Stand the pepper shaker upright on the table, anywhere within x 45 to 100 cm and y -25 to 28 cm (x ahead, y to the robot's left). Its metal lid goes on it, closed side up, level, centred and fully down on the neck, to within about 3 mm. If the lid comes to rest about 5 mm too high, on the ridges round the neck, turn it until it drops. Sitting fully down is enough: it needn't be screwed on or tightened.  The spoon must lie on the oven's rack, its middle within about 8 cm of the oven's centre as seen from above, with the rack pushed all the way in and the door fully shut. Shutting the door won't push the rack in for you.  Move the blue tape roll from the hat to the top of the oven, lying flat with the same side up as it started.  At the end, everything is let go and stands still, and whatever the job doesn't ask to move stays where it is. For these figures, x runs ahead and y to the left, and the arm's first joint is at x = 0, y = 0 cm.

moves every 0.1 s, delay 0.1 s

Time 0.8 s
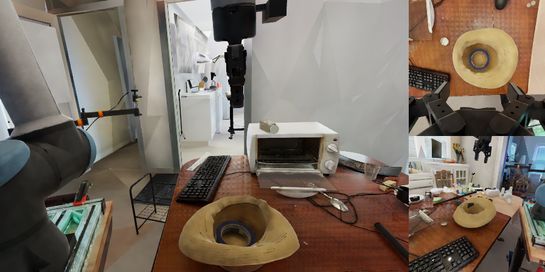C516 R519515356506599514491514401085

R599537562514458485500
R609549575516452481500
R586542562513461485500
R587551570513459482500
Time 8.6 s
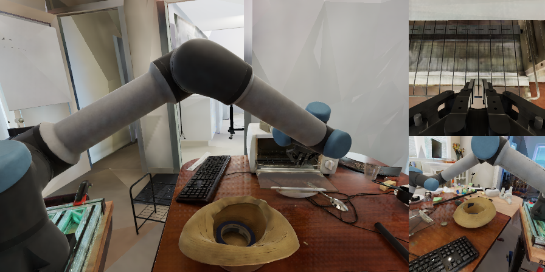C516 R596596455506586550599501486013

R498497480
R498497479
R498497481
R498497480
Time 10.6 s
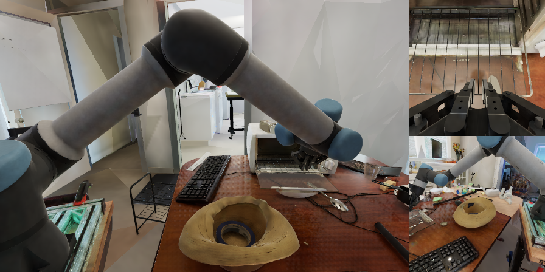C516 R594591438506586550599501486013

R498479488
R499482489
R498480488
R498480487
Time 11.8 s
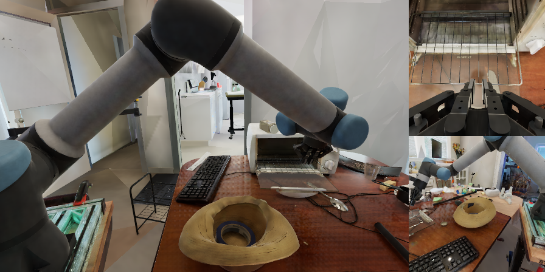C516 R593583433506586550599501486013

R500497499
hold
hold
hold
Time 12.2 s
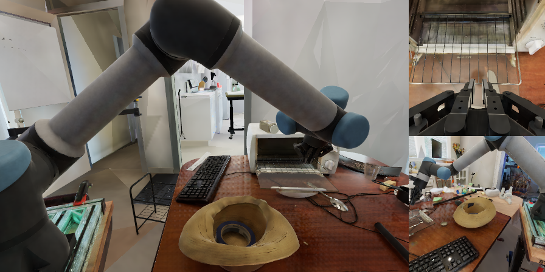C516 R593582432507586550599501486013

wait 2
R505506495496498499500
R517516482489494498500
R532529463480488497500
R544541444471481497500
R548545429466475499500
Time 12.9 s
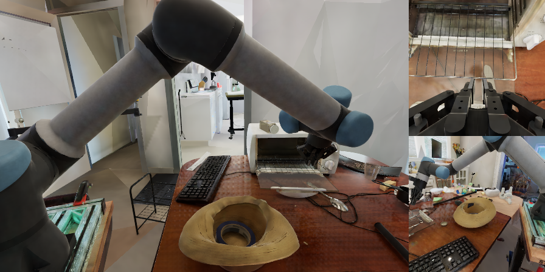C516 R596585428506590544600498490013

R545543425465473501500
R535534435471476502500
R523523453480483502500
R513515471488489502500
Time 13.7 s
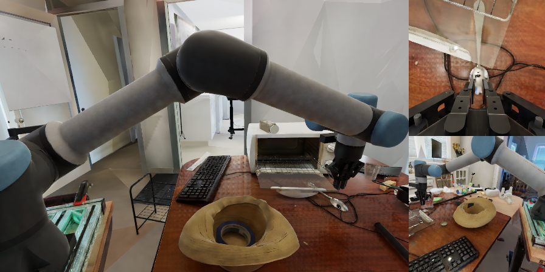C516 R609596407498599511598500518013

R501504499
R500503499
hold
hold
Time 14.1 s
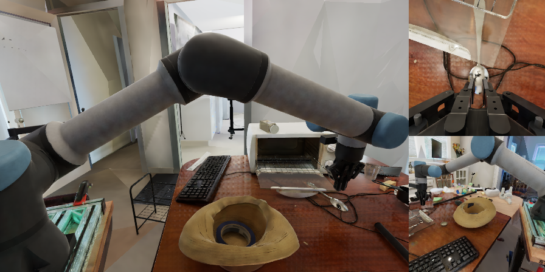C516 R610597406498599510598500519013

hold
hold
R500505500500501500540
R500511500500501500540
R500514500500500500540
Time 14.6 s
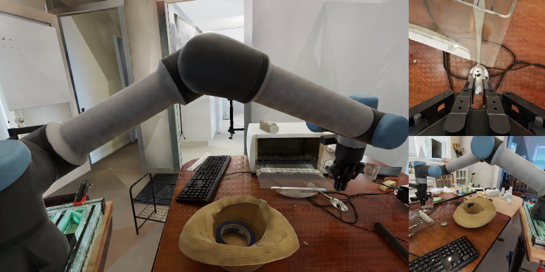C516 R610597406498599510598500518013

R499517499500500500540
R499518499500500500531
R499518499500500500517
R499516499500500500506
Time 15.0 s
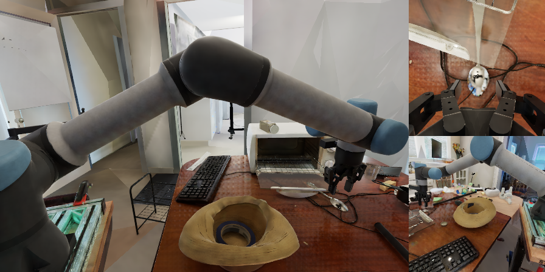C516 R610601406498599511598500518053

R499515500
R499514500
R499513500
R499512500
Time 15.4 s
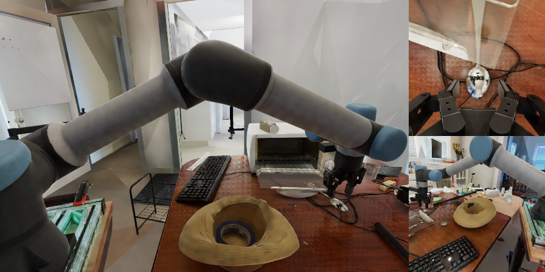C516 R610604406498599511598500518058

R499511500
R499510500
R499509500
R499508500
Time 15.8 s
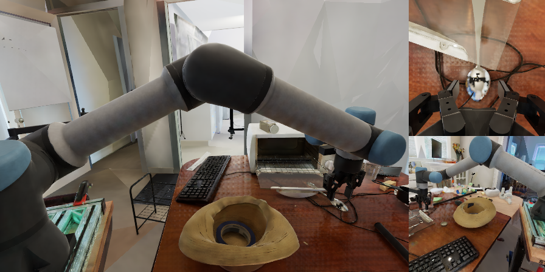C516 R610607406498599511598500518058

R499508500
R499507500
R499507500
R499506500
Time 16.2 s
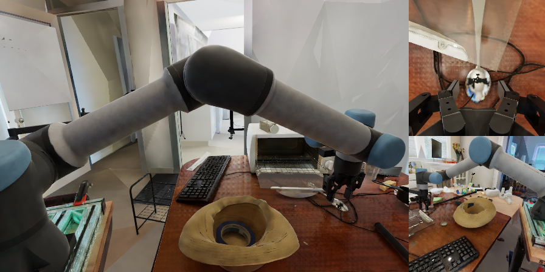C516 R610608406498599511598500518058

R499506500
R499506500
R499505500
R499505500
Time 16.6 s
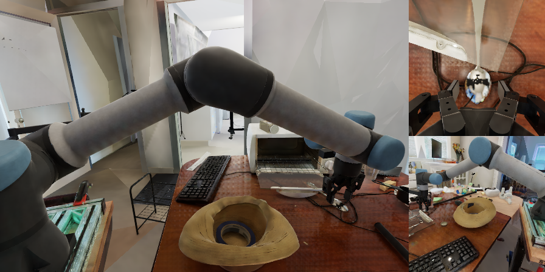C516 R610609406498599511598500518058

R499505500
R499505500
R499506500
R499506500
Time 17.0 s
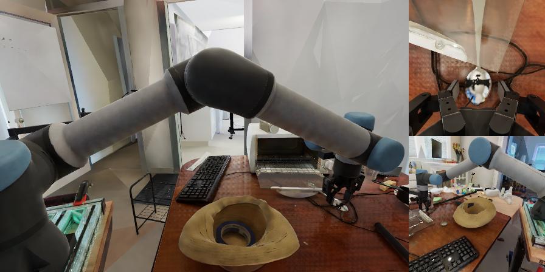C516 R610610406498599511598500518058

R499505500
R499504500
R500503500
R500502500
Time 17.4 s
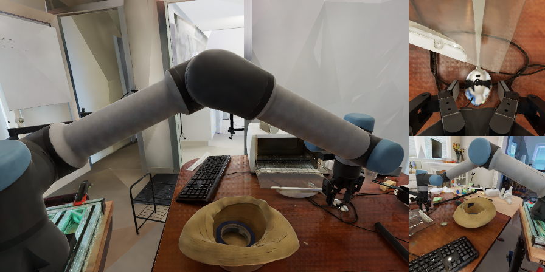C516 R610611406498599511598500518058

hold
hold
hold
hold
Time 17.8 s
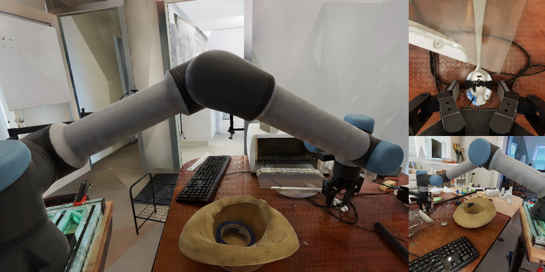C516 R609612406498599510598500518058

hold
hold
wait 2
R500500500500500500460
R500500500500500500460
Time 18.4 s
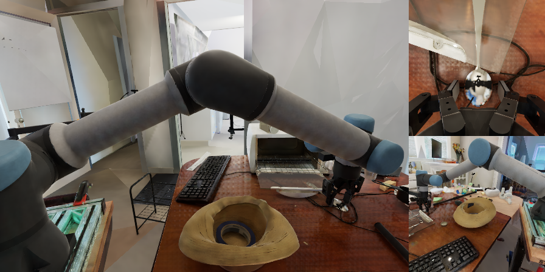C516 R610612406498599510598500518058

R500500500500500500460
R500500500500500500460
R500500500500500500460
R499500500500500500460
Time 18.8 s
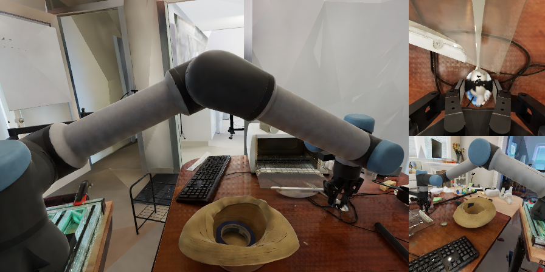C516 R610612406498599511598500518042

R499500500500500500460
R499500500500500500460
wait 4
R499495497500503500490
R499491494500506500490
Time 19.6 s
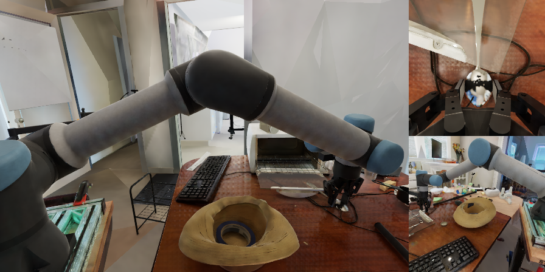C516 R610612406498599511598500518042

R498490488500513500490
R497490483500520500490
R498492485500519500490
R498493484500523500490
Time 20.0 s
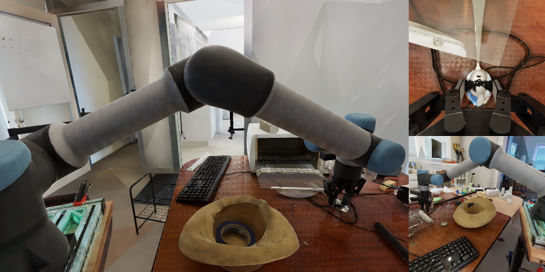C516 R609611404498599511600501509042

R499494484500525500490
R499494484500529500490
R499494484500531500490
R499494485500533499490
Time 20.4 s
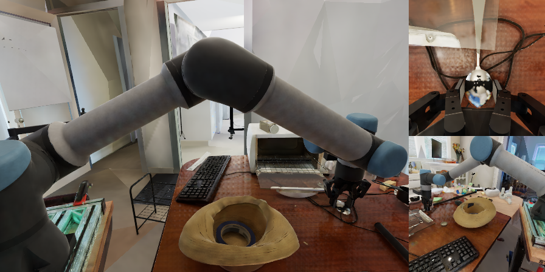C516 R608610400500599511600501492042

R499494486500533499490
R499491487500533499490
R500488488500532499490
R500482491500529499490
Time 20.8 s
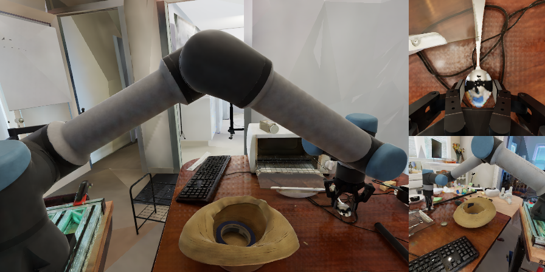C516 R608609397503599510593501462041

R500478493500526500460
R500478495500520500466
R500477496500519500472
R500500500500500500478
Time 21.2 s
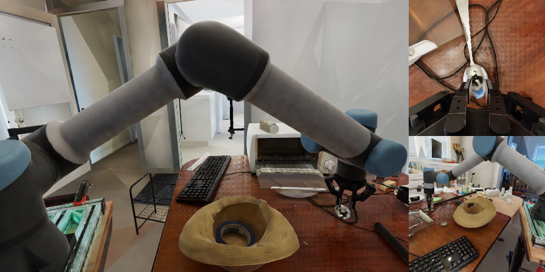C516 R608606395505599509582501443019

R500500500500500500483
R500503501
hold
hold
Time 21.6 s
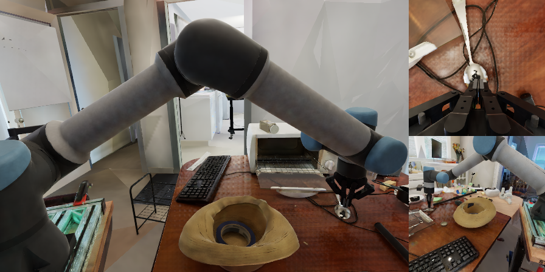C516 R608605395505599509581501441002

hold
hold
R502501506499497500514
R504501511498495501511
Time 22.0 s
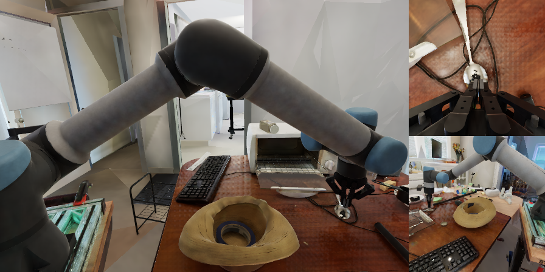C516 R608605395505599509581501441002

R504502513498494501511
R505502516498492501511
R505502518498491501500
R505502518498491501500
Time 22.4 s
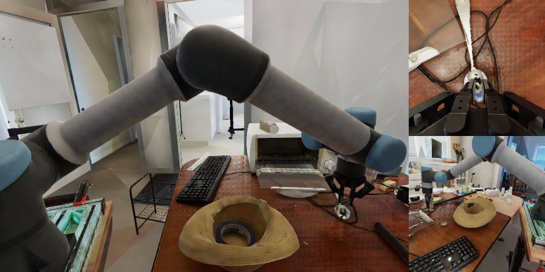C516 R609605397505600508583500445013

R505502518497492501500
R505502517497492501500
R504502515497493501500
R504502514498493502500
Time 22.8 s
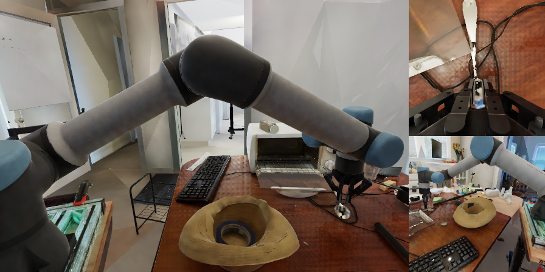C516 R611606402503600506587500451013

R502501511498495501500
R502502510499495501500
R502503509499496501500
R502504508499496501500
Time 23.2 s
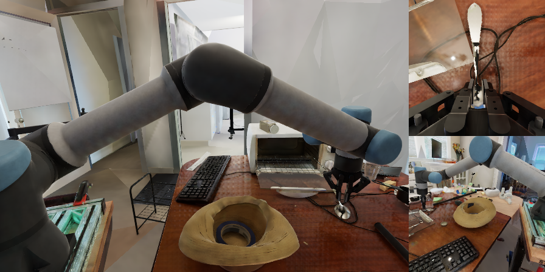C516 R612606404502600505590500456013

R502505507499496501500
R501505507499497501500
R501504506499497501500
R500504504
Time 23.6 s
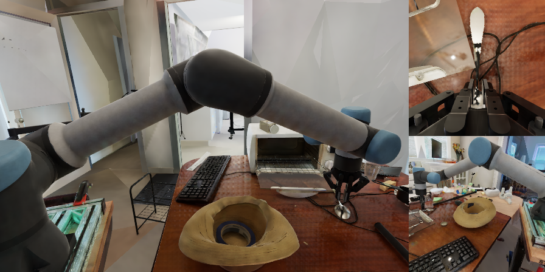C516 R612607406502600504591500459013

R500504503
R499505502
R499505501
R499505501
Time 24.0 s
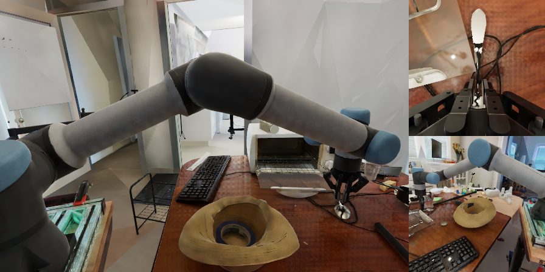C516 R612608407501600504592501460013

R499505500
R500505500
R500505500
R500505500
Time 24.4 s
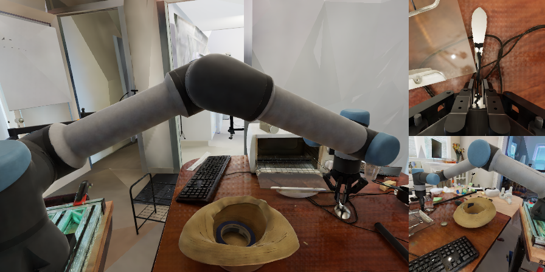C516 R612609407501600504592501460013

R500504500
R500505500
R499505500
R499506500
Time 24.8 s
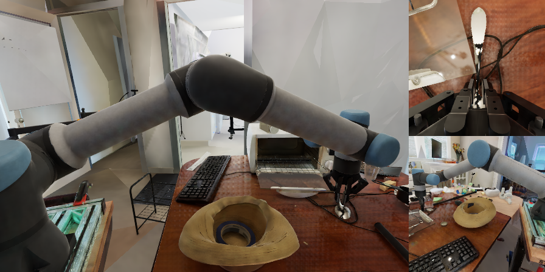C516 R612609407501600504592501460013

R499507500
R498506500
R498506500
R498506500
R497506500
R497506500
R497506499
R497506499
R497506499
R497506499
R497506499
R497506499
R497506499
R497506499
R497502499
R497497499
R497498499
R497498499
R497498499
R498498500
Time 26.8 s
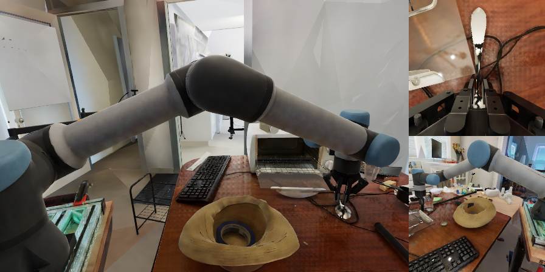C516 R613609407501600504592500460013

R498498500
R498498500
hold
hold
hold
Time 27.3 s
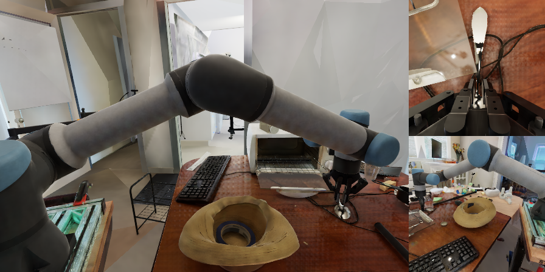C516 R612609407501600504592501460013

R501499500500500499512
R501499500500500499512
R501500500500500499512
R501500500500500500512
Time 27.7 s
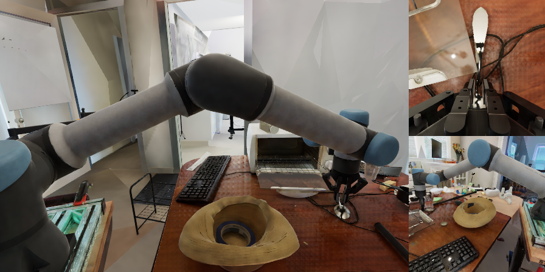C516 R612609407501600504592501460013

hold
hold
hold
hold
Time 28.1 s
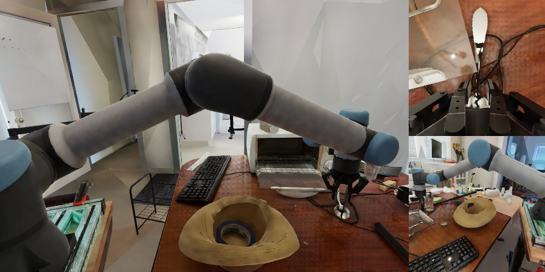C516 R612609407501600504592500460025

hold
hold
R500502500
R500503500
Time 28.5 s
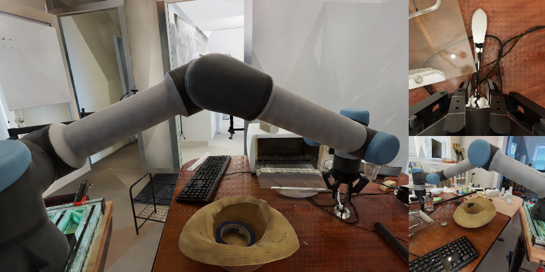C516 R612608407501600504592500460025

R500504500
R500504500
R500504500
R500504500
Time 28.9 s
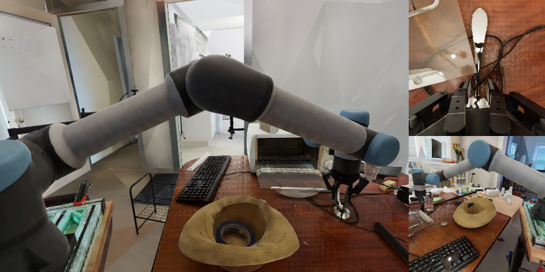C516 R612609407501600504592501460025

R500504500
R500504500
R500504500
R500504500
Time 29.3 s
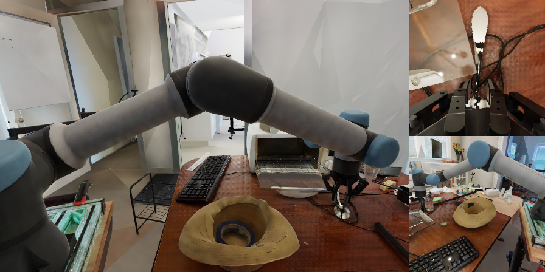C516 R612610407500600504592501460025

R500503500
R500502500
hold
hold
